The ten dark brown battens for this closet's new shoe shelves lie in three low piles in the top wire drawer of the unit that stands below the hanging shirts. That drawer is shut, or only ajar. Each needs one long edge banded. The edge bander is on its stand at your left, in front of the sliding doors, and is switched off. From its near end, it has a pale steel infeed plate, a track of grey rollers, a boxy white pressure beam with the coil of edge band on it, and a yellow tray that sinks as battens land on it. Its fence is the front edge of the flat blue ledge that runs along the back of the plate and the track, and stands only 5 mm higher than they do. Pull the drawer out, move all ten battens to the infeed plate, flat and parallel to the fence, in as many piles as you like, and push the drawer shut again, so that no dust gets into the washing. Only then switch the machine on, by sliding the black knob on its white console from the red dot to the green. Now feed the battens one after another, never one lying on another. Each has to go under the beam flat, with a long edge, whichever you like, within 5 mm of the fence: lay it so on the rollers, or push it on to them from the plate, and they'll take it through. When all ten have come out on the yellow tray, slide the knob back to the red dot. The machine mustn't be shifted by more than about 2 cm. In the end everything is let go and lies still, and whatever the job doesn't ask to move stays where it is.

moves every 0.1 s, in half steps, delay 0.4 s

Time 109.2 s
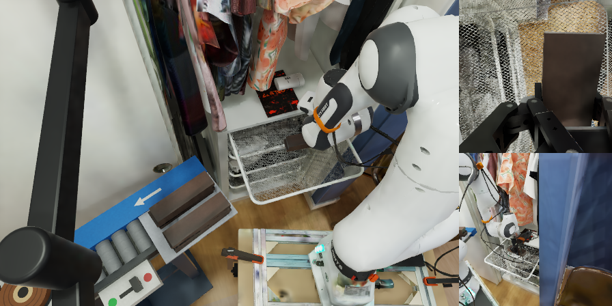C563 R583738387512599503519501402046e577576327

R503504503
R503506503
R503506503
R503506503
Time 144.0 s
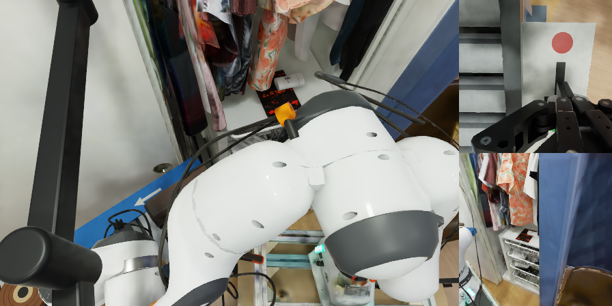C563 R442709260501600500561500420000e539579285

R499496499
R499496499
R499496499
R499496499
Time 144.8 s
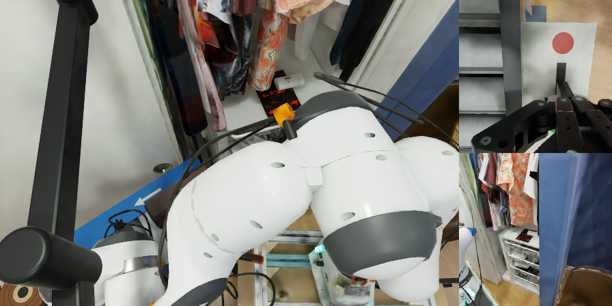C563 R441709260501600500561500420000e539579285

R506478505
R516460512
R522428517
R529394521
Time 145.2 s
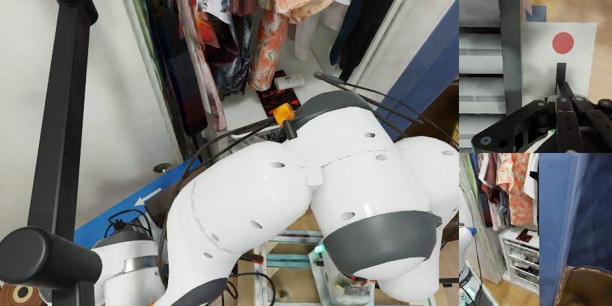C563 R441709260501600500561500420000e539579285

R545358534500500500540
R564334543500498500540
R574374544501496496540
R589386554501496493540
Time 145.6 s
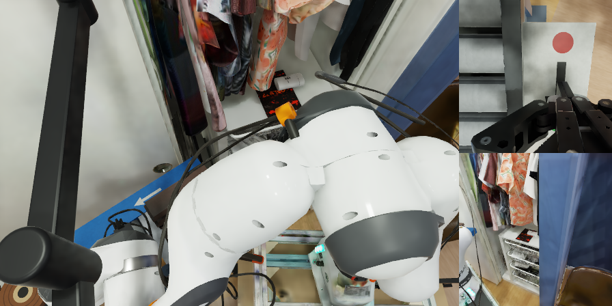C563 R441707261500600500560500420000e541578285

R602398564502496491540
R608424580502496489538
R610442596501496490528
R608460602501496490519
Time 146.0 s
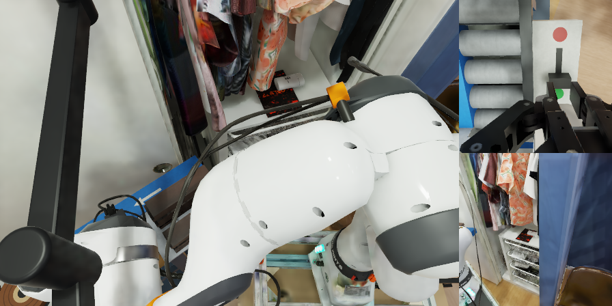C563 R441686263496600499559502419026e552572285

R606484606501496490510
R603498606501496490500
R602508602500496492500
R600512601500496492500
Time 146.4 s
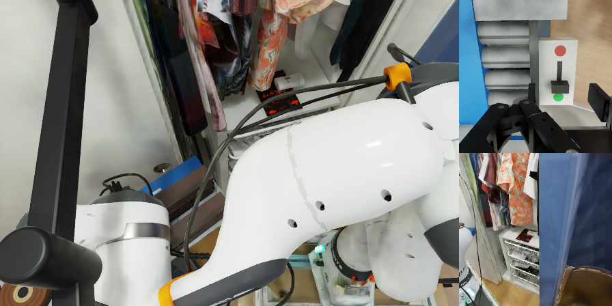C563 R447674271496600500558502419063e562568285

R598512601498496493500
R595510598500494494500
R593510597498494496500
R592510592498496496500
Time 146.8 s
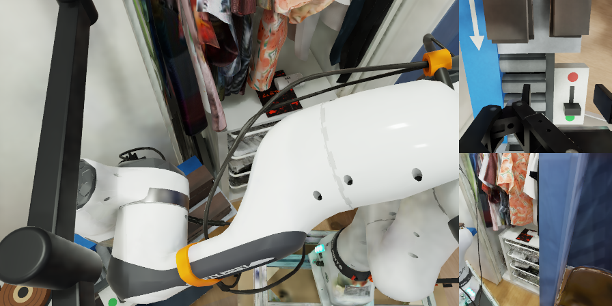C563 R455672287497600501558502419068e570566287

R587510586
R578510566
R572510555499494499500
R567510545499494499500
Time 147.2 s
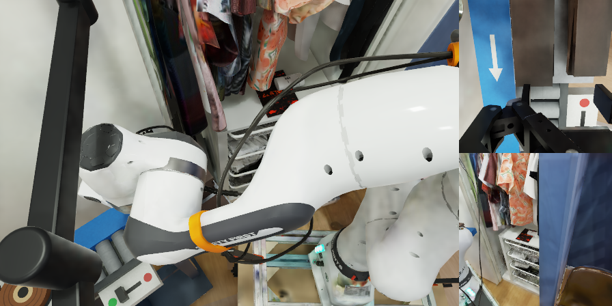C563 R461673299499600501558502419068e574566288

R565510541499494499500
R564508537500494497500
R561508531500494497500
R559506527500494497500
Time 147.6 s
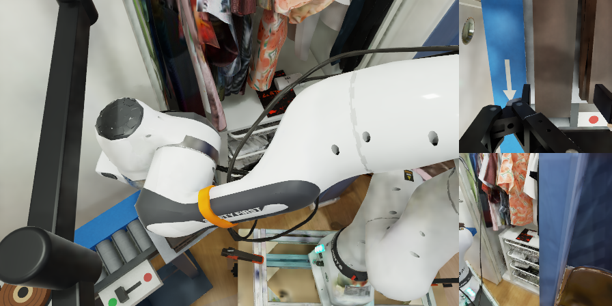C563 R465674309499600501558501418068e577565288

R558506526
R558508526
R558508526
R556508522
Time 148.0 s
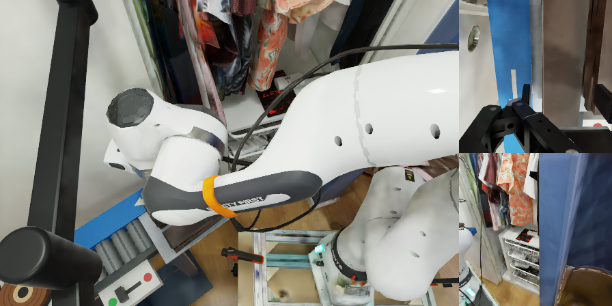C563 R467674314499600501558501419068e578565289

R555506518
R551506512
R551506509
R550506508
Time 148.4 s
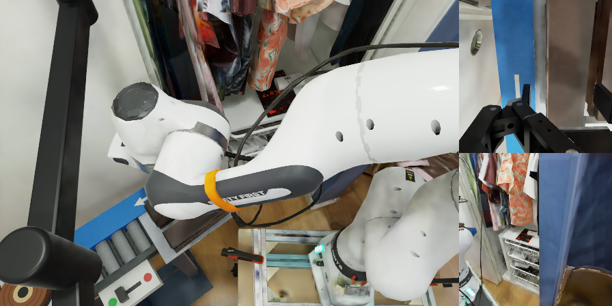C563 R468675317498600500558501419068e578565289

R550506508
R546504507
R536504503
R524502500
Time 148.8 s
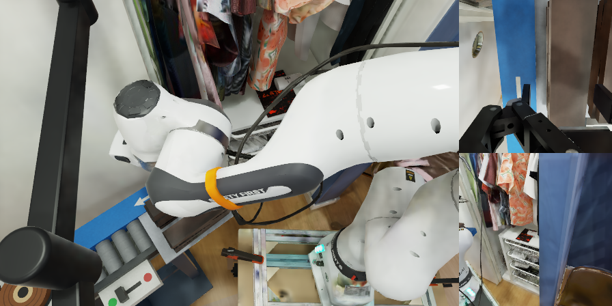C563 R469675318499600500559501419068e579565289

R510502498
hold
R496502499
R494502500
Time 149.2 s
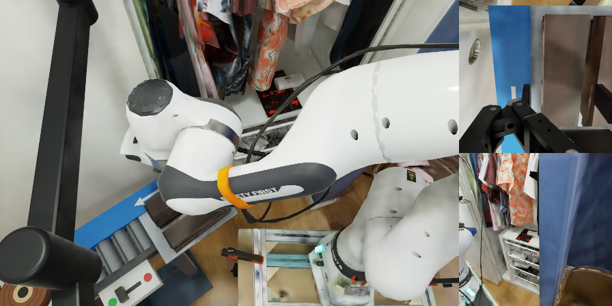C563 R475675319499600500560501420068e583565288

R494502500
R494502500
R494502500
R494502500
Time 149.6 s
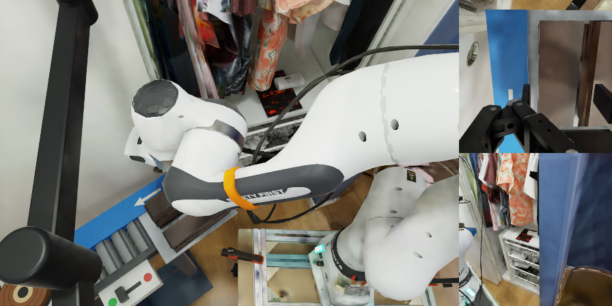C563 R476675318499600501560501420068e584565288

R494502500
R494500500
R493498502
R494498500
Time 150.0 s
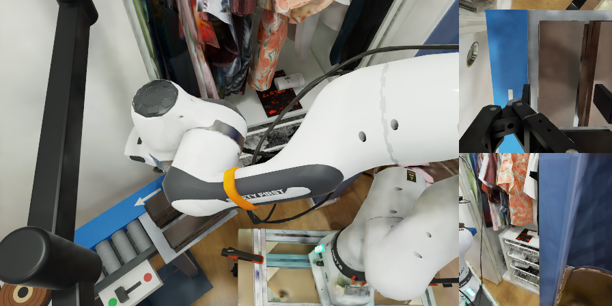C563 R476675318499600501560501420068e584565288

R496498502
hold
hold
hold
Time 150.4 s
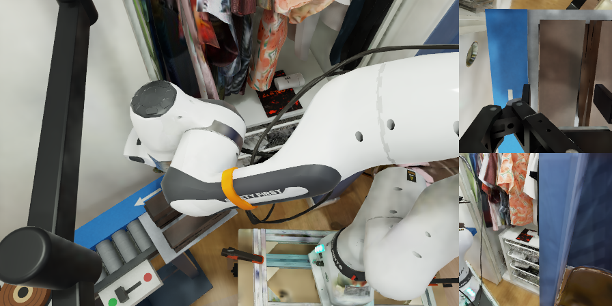C563 R475676318500600501560501420068e583565288

R503518500
R501534501
R500534500
R499528501
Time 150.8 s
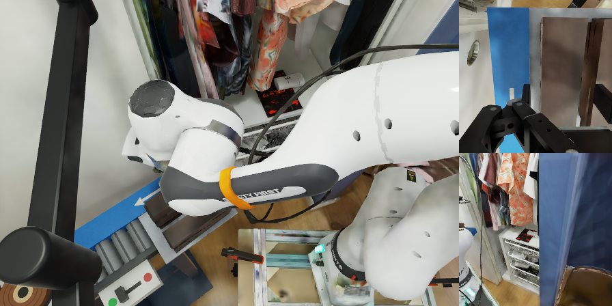C563 R475675318499600501560501420068e582565288

R501518501
R501510501
R501504501
R501504501
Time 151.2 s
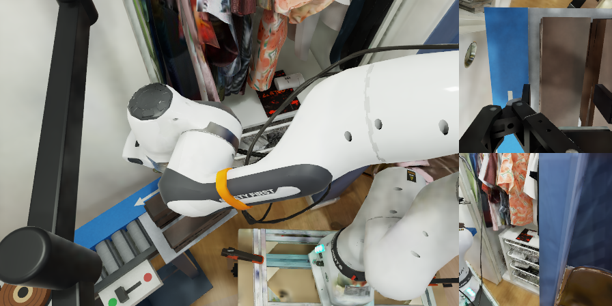C563 R475679318501600500560499420068e581565289

R504504501
R506504500500502503460
R507502498500502500460
R506498497500502500460
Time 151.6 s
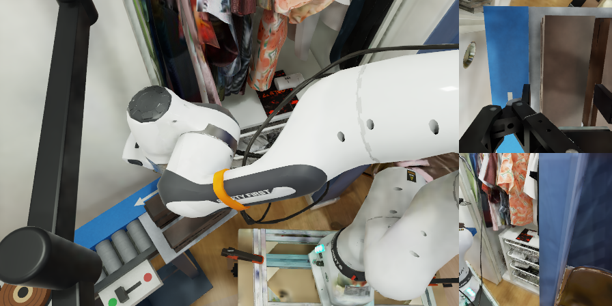C563 R474680319501600500560500420068e580565289

R504496498500502500460
R503494497500502500460
R501494499500502500460
R501496499500500500460
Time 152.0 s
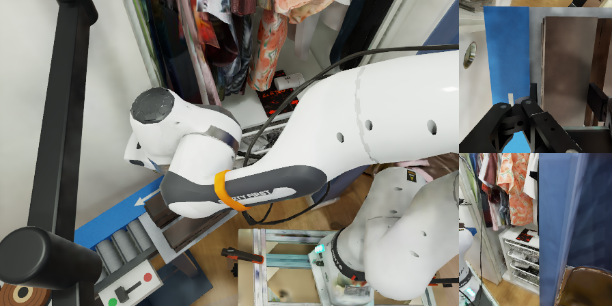C563 R475681319500600500560500420045e580565289

hold
hold
hold
hold
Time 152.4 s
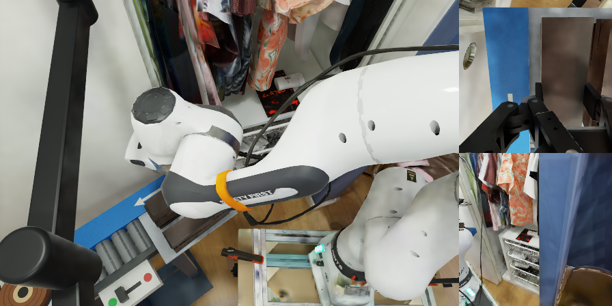C563 R475680319500600500560500420045e580565289

hold
hold
hold
hold
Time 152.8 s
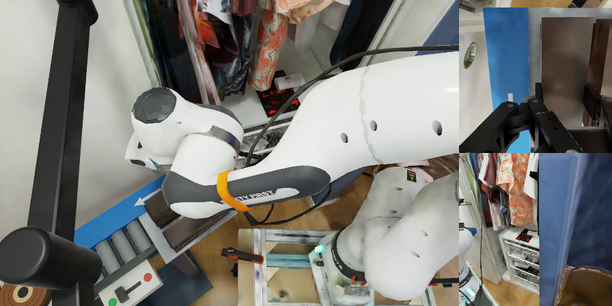C563 R475680319500600500560500420045e580565289

R499484499
R499470499
R500454500
R499444499
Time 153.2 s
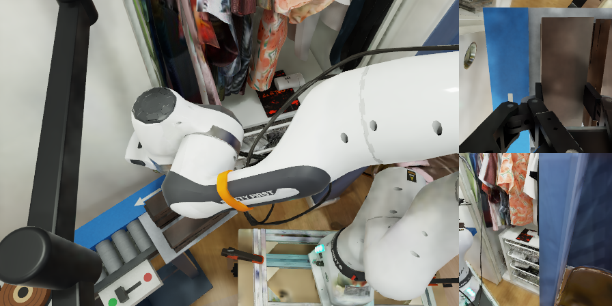C563 R475680319500600500560500420045e581565289

R497454500
R496470499
R496484499
R494494500
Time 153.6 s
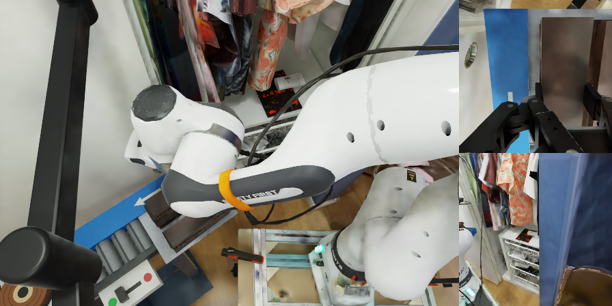C563 R475676319500600501560501420045e582565288

R494496500
R494498500
R494500500
R494502500
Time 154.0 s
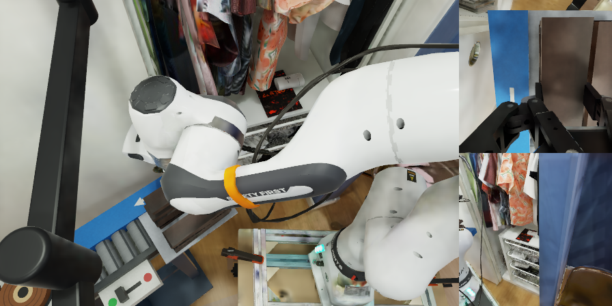C563 R476673319499600501560501420045e585565287

R494504500
R497504500
hold
hold
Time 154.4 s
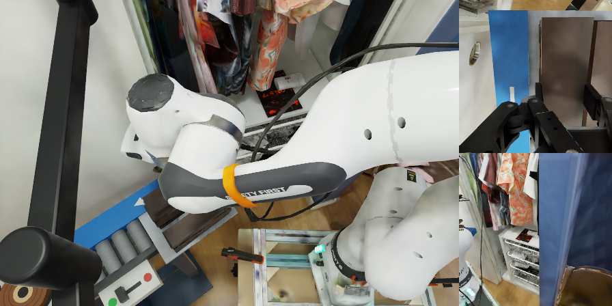C563 R475672318500600501560501420045e584565288

hold
hold
hold
hold
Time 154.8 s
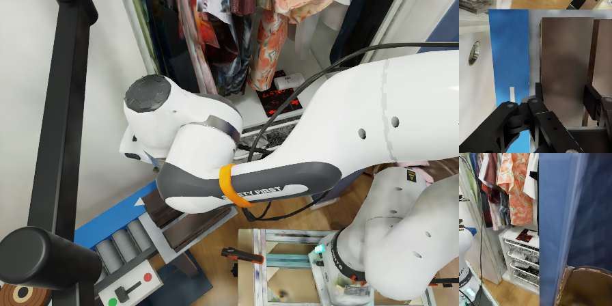C563 R475673319501600500560500420045e583565288

hold
hold
hold
R481498485
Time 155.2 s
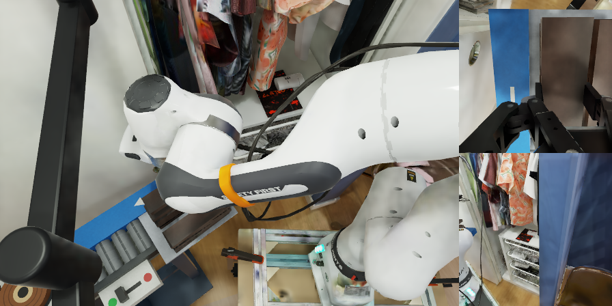C563 R475673319501600501560500420045e583565288

R461498472
R437500456
R421504447
R414508443
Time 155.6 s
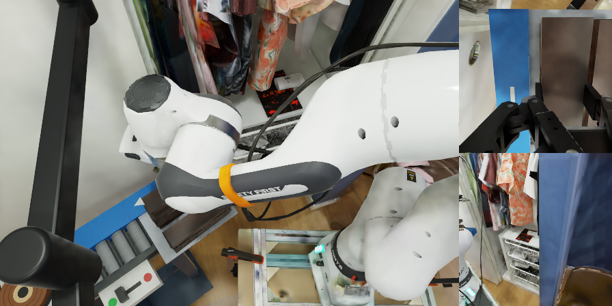C563 R475673318500600501560500420045e582565288

R411510443
R410510444499506499490
R411508446499506499490
R411506446497506497490
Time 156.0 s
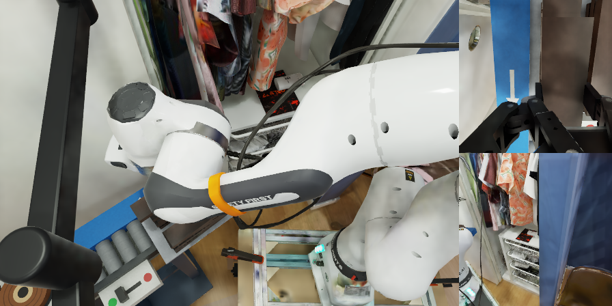C563 R468671313499600501562501421045e579565288

R411506446498504496490
R413506447
R411506446
R411508446
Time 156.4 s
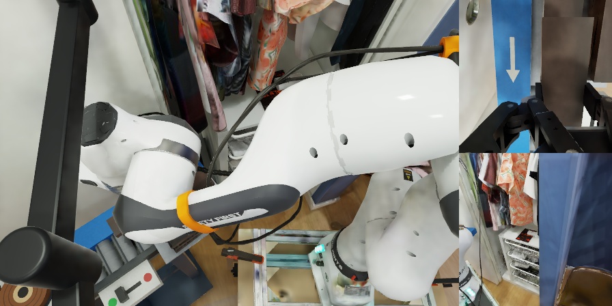C563 R454672303498600501562502421045e568567289

R412508448
R416518453
R419530458503504497490
R438552473504504498490
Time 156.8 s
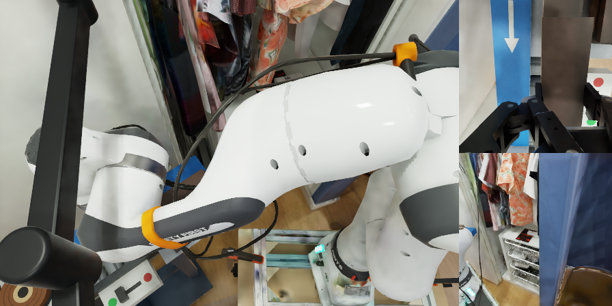C563 R443672295499600499562500421045e558570289

R454570485504504498490
R470582497
R476588500
R480586501
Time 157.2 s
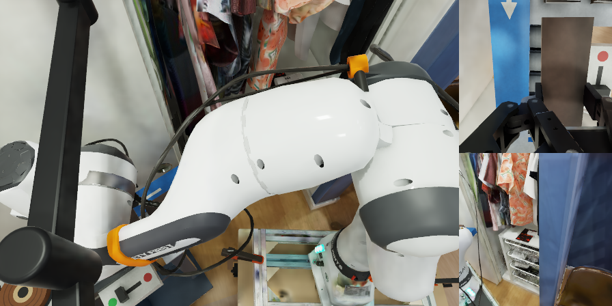C563 R433674288499600499562499421045e550573289

R485580502
R490564502503504503490
R494554503502504504490
R494544503503504506490
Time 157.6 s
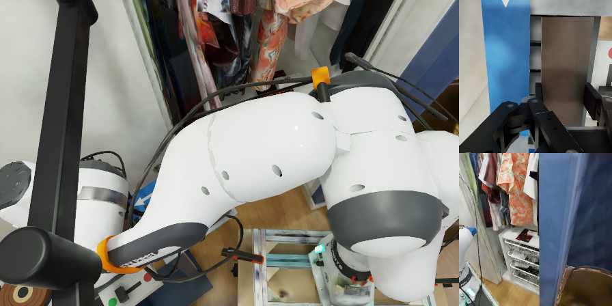C563 R430685286502600499562498421045e542577290

R496538504503504506490
R499534504503504506490
R499526504504504504490
R498524509504502504490
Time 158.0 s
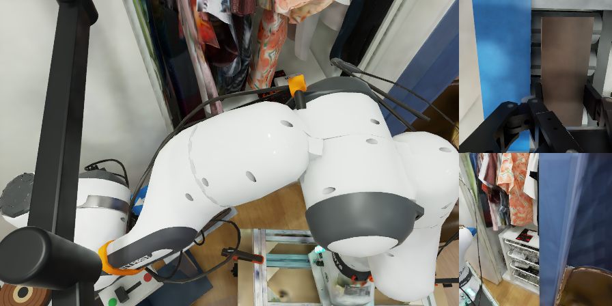C563 R429694286502600499561498421045e538580290

R495522512503502506490
R492524512503502506490
R492526514502504504490
R492524514
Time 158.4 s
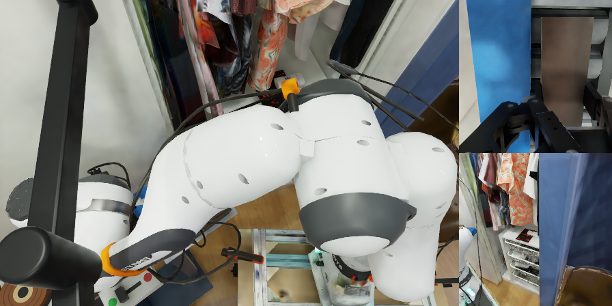C563 R429698286502600499561498421045e536581291

R493518513
R493514510
R493510507
R492508506503502506490
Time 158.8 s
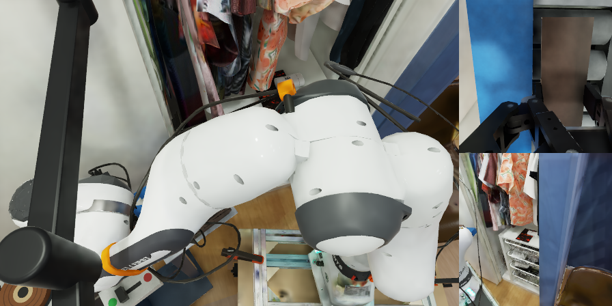C563 R428700287502600499561498421045e535582291

R492508506503502506490
R496508507
R500508506
R503504503
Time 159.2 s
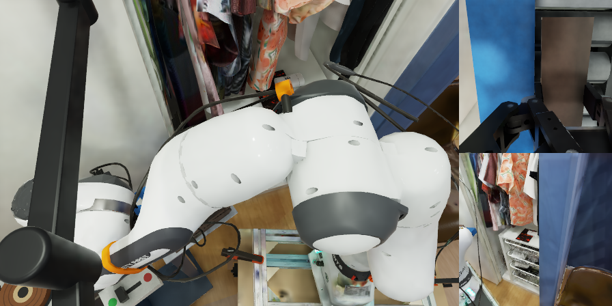C563 R428700287502600499561498421045e535582291

hold
hold
R503498497
R503498497
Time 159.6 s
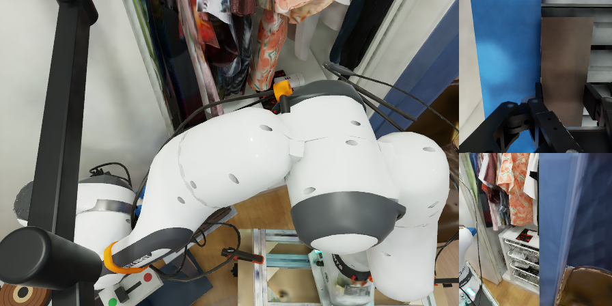C563 R427702288500600500560500420045e535582291

R503496497
R503496497
R501496499
R501496499
